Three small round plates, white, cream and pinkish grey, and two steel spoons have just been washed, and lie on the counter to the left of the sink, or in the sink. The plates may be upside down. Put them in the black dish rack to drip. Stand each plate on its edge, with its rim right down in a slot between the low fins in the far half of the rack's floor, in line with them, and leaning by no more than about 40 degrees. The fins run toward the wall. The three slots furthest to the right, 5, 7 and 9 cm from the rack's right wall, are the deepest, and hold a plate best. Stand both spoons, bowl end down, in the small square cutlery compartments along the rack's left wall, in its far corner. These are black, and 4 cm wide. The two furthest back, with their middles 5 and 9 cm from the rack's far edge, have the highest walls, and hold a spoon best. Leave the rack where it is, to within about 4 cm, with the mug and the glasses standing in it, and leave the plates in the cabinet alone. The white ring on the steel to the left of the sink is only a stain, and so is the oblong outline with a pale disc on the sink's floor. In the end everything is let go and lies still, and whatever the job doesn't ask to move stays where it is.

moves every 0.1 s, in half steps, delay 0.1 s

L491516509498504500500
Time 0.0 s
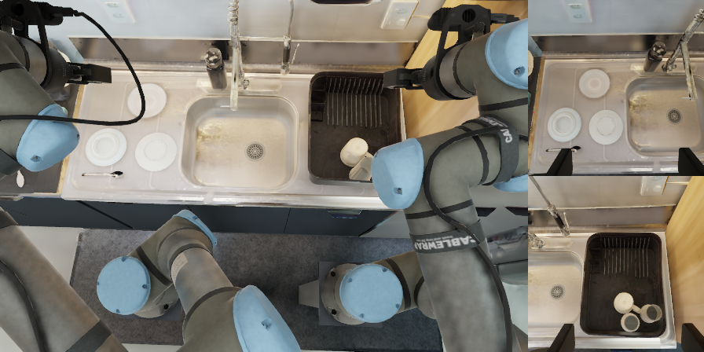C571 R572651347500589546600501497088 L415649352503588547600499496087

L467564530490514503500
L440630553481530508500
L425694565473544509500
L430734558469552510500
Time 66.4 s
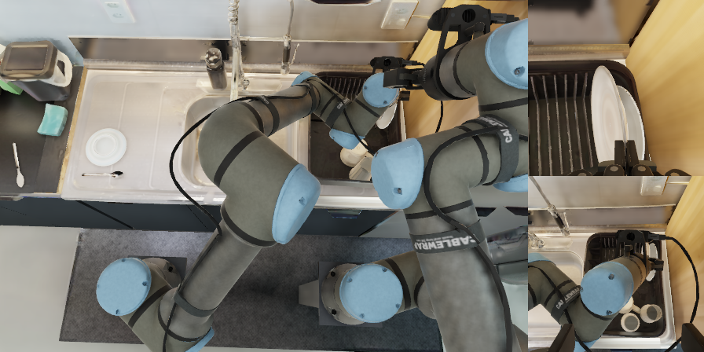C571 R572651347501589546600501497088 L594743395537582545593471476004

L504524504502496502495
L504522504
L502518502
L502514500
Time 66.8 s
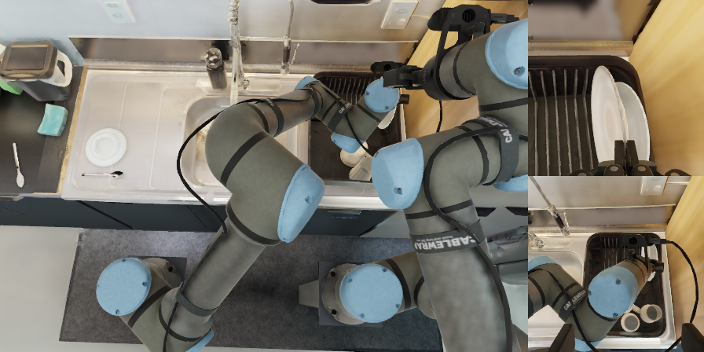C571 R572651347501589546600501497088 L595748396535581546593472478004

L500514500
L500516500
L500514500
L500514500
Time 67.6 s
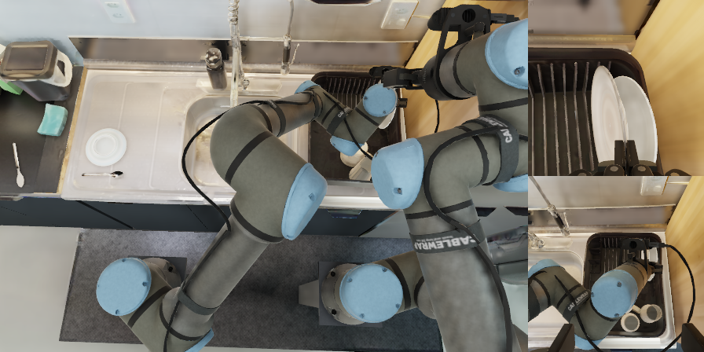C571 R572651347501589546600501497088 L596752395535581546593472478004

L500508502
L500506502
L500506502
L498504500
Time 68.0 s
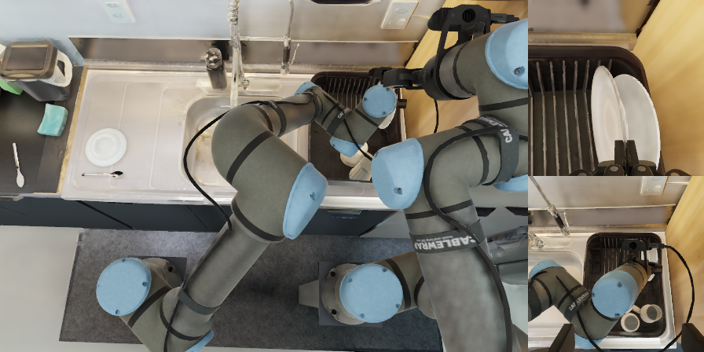C571 R572651347501589546600501497088 L596754396535581546593472478004

L498504500
L498504500
L498508500
L498508500
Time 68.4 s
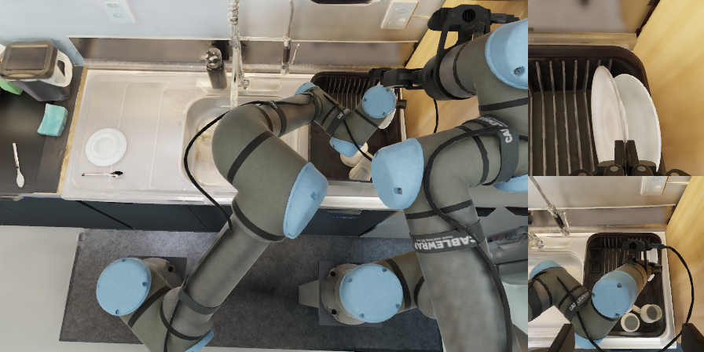C571 R572651347501589546600501497088 L596754396535581546593472478004

L498508500
L498506500
L498508500
L498506500
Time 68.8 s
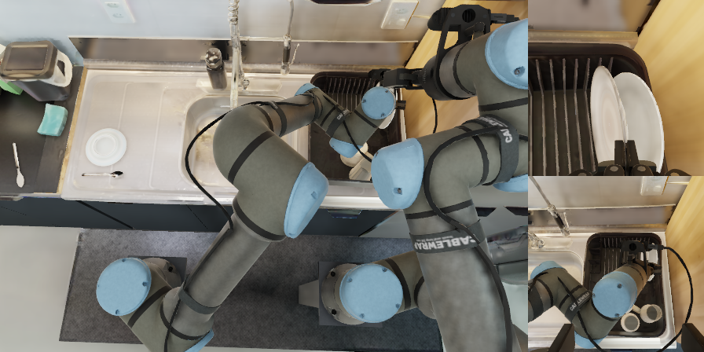C571 R572651347501589546600501497088 L596756396535581546593472478004

L498506500
hold
hold
hold
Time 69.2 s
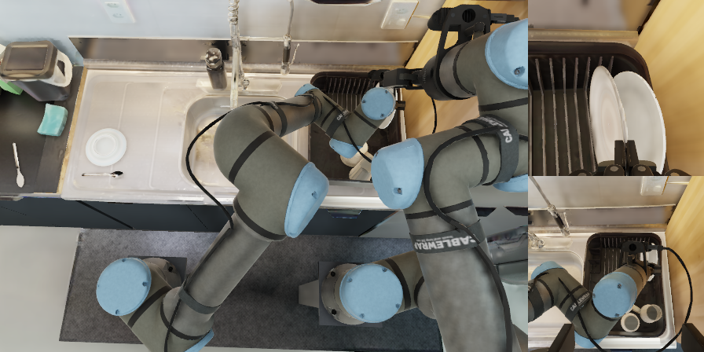C571 R572651347501589546600501497088 L596756396535581546593472478004

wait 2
L500500500500500500519
L500500500500500500519
L500500500500500500519
L500500500500500500509
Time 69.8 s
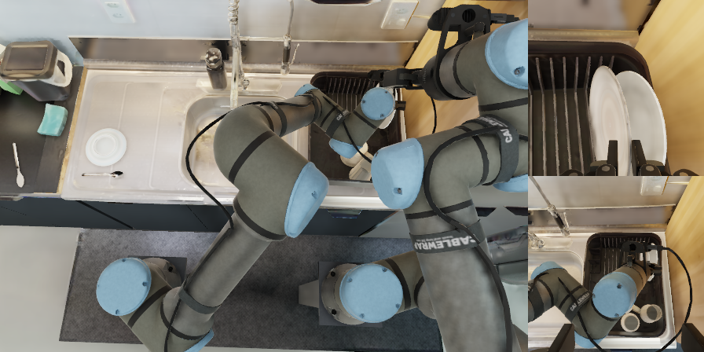C571 R572651347501589546600501497088 L596756396535581546593472478018

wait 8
L500498500
L495488495
L491478489
L488470485
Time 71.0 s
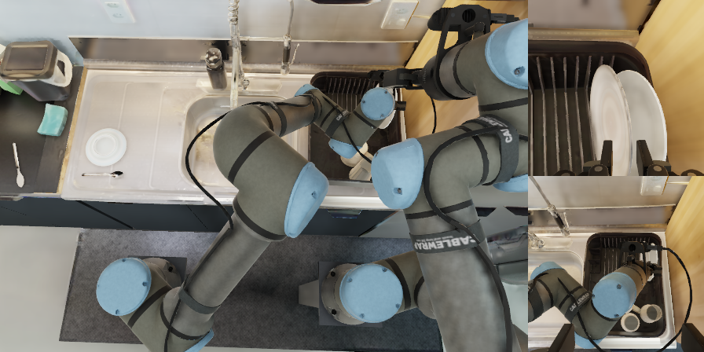C571 R572651347501589546600501497088 L595756395535581546593472478023

L490468485
L490470485
L490468483
L495478489
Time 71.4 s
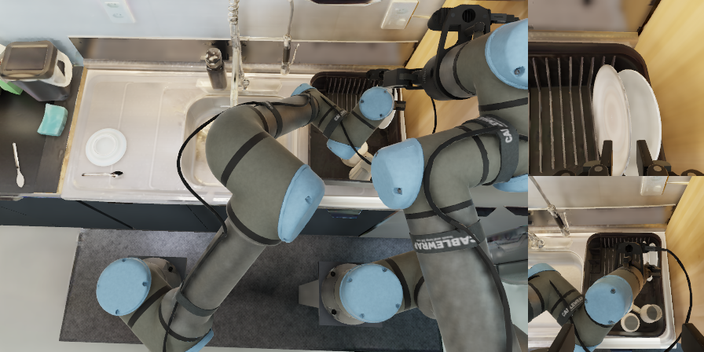C571 R572651347501589546600501497088 L593751392535582546593472478023

L497486494
L502494498
L502496498
L502496500
L502496500
L500496500
L500496500
hold
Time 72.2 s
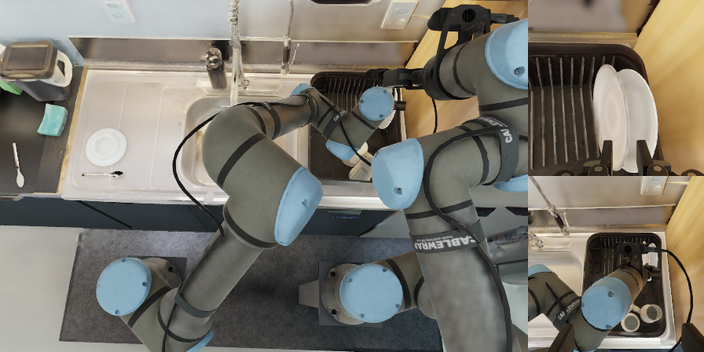C571 R572651347501589546600501497088 L592749391535581546593472478023

hold
hold
L467494514498492502500
L381476550493468509500
L261450588488436518500
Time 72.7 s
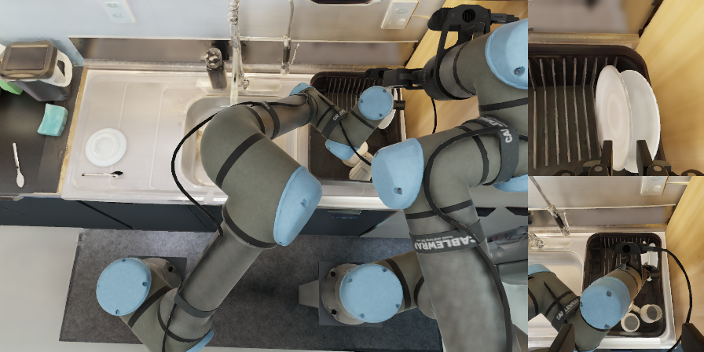C571 R572651347501589546600501497088 L588748393533582547594473481023

L309458569491448513500
L253448557492436517500
L180438533489420523500
L219442527490432519500
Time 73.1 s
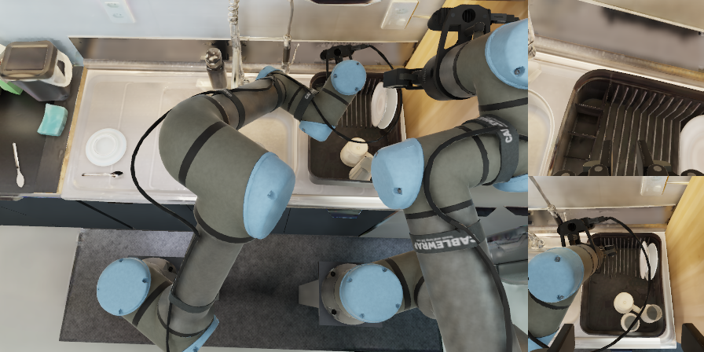C571 R572651347501589546600501497088 L546740405505587548596483521023

L233442491494434519500
L225448460495432523500
L264452463496442519500
L332464457498458514500
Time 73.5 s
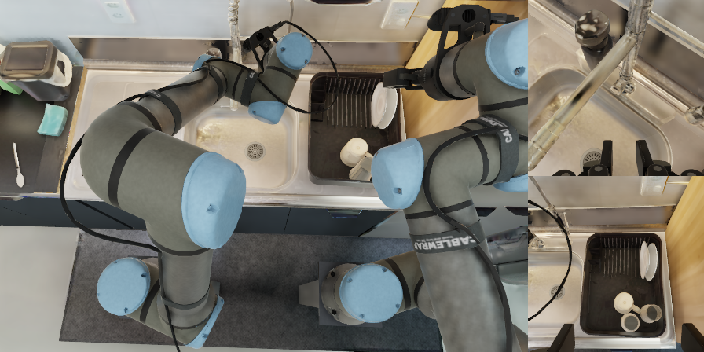C571 R572651347501589546600501497088 L491728403471588539578498562023

L387478465499472510500
L408480472499476508500
L479496494
hold
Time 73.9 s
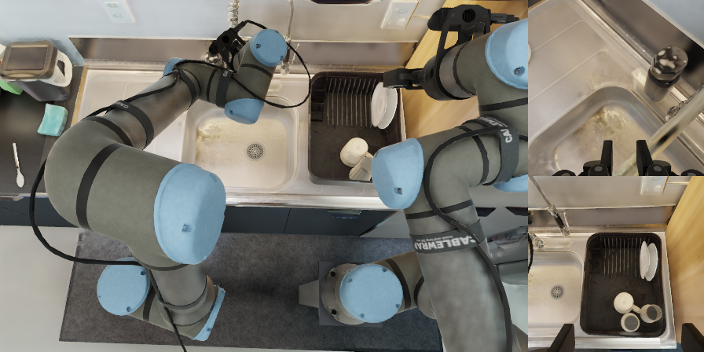C571 R572651347501589546600501497088 L472724397460586532566503575023

hold
hold
L483506506498494500500
L438516517496478500500
L373530531492454501500
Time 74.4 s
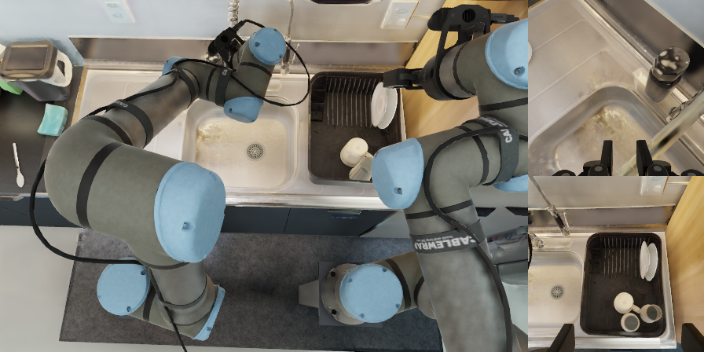C571 R572651347501589546600501497088 L470725398459586530564503576023

L309544536488432501500
L262552528484416504500
L233556507483408506500
L222554480483402508500
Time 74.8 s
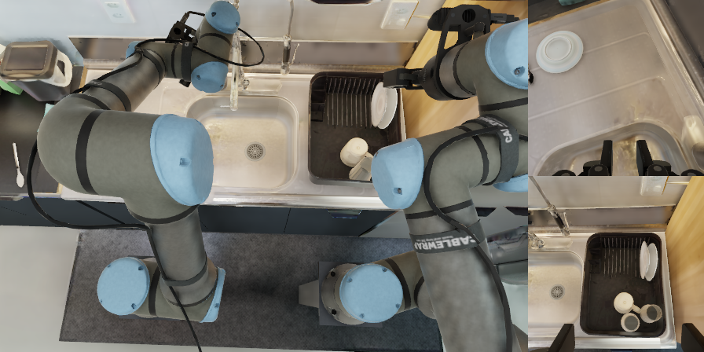C571 R572651347501589546600501497088 L434732403450587503526511596023

L227550453483404508500
L249544435483410508500
L288536426483424508500
L341526432487440508500
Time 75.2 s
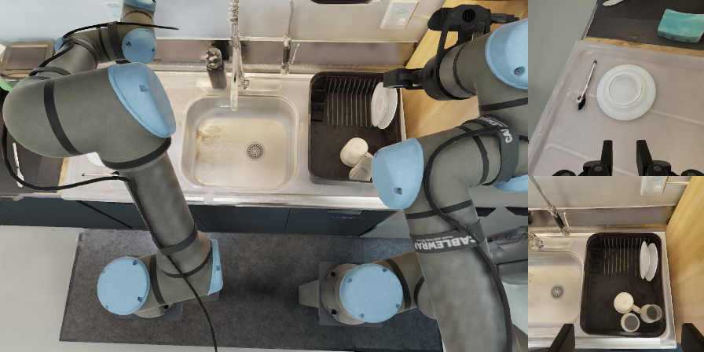C571 R572651347501589546600501497088 L386741395456582464467522592023

L402516453491462505500
L457506479496484502500
L489502495
hold
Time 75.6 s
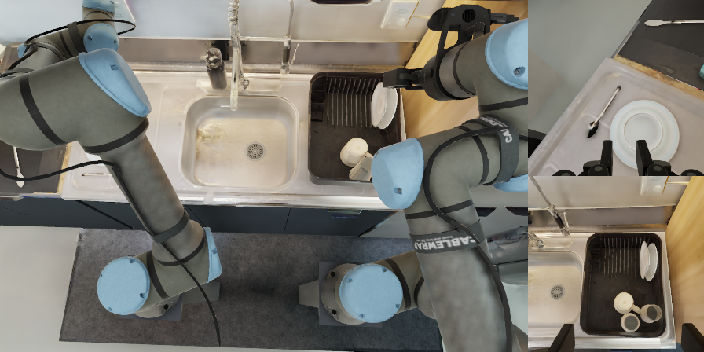C571 R572651347501589546600501497088 L369744387463579451446525581023

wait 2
L488506503502494500500
L452522516508476501500
L395546532517452504500
L337572537525430505500
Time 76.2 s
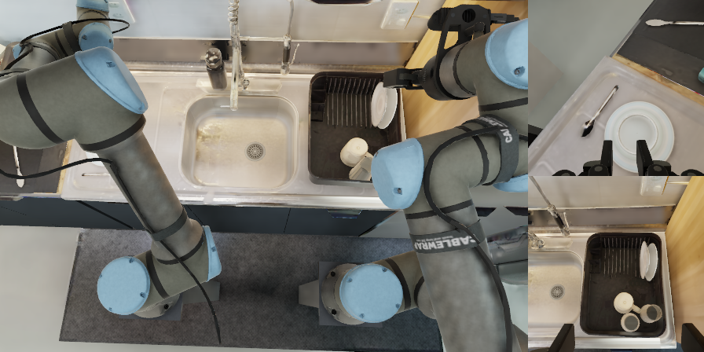C571 R572651347501589546600501497088 L363746389467580451439522576023

L292592530529414509500
L258610510529402509500
L241620488529396511500
L242624460527396509500
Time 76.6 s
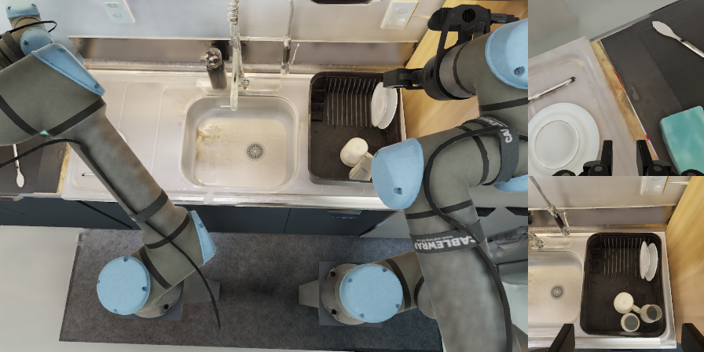C571 R572651347501589546600501497088 L325763393490588454406507535023

L259616438523402509500
L294604425519414508500
L341584428515432506500
L402554451508456503500
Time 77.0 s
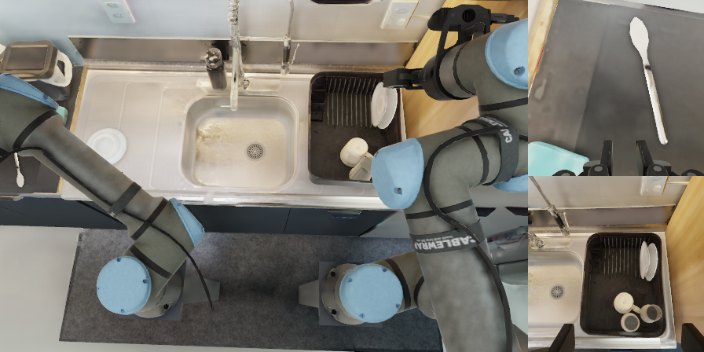C571 R572651347501589546600501497088 L282783382508594467403500476023

L457526477504480502500
L491508495
L502504498
hold
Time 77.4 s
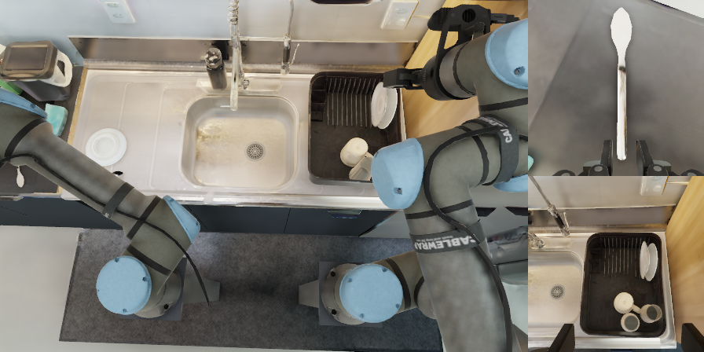C571 R572651347501589546600501497088 L274788378511595471407500463023

hold
hold
hold
L501506492494500497514
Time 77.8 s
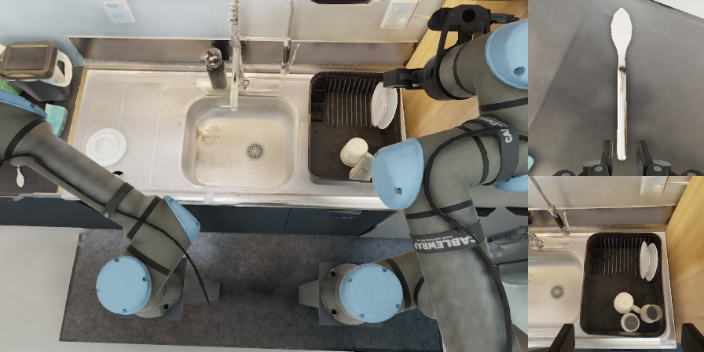C571 R572651347501589546600501497088 L274788378511595471407500463023

L506514485489502495514
L508522481487502495514
L511520487492500497500
L507516489492500497500
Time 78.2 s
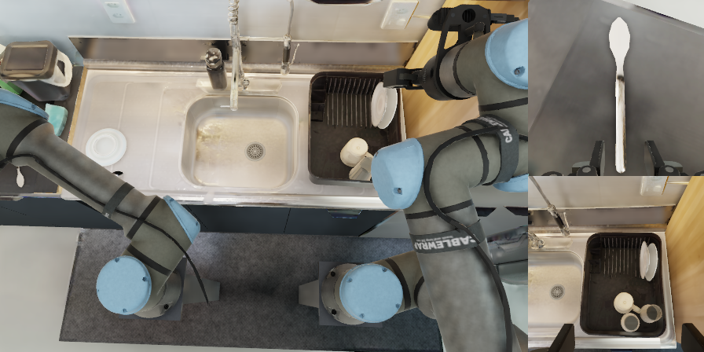C571 R572651347501589546600501497088 L274789375513593466407500463037

L509516489491500495500
L509518487491502495500
L509518487492500497500
L507516489492500497500
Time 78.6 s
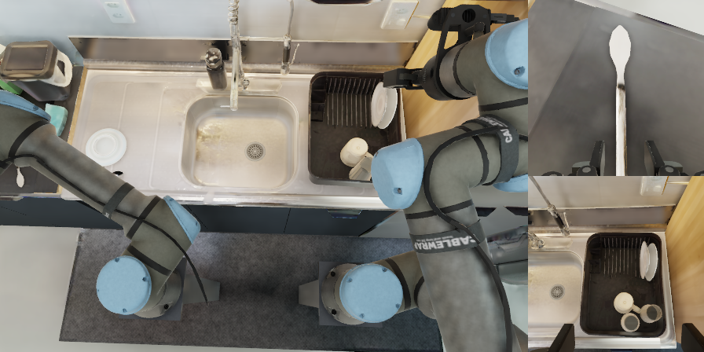C571 R572651347501589546600501497088 L275791373515591462407500463037

L507516491492500497500
L507514491494500497500
L507514493494500499500
L505512495
